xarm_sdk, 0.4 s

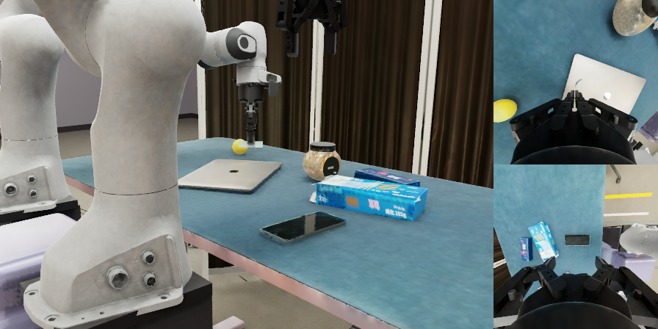R 337 -251 324, 4 2 -100, -100 0 -4, 85. L 601 231 81, -15 -17 -97, -64 -73 23, 3. Camera -277 -827 320, 62 76 -23, 77 -63 0
right.set_servo_cartesian([337.4, -250.7, 324.5, -177.9, 1.2, -90.0])
right.set_gripper_position(849)
left.set_servo_cartesian([601.4, 231.5, 81.2, 166.8, 0.2, -41.1])
left.set_gripper_position(32)

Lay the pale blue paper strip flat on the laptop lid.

left.set_servo_cartesian([562.6, 217.5, 74.8, 152.0, 0.1, -35.4])
left.set_gripper_position(1)
